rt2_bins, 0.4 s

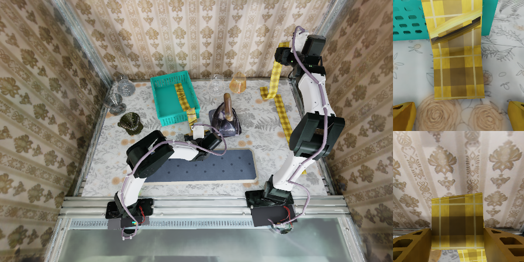R 551 -419 323, 94 1 -33, -1 -100 -7, 44. L 342 -8 12, 85 12 -52, 14 -99 0, 76. Camera -124 1 852, 50 -1 -87, -7 -100 -3

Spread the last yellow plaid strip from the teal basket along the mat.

0 96 128 111 128 144 127 255 128 128 128 128 128 128 46
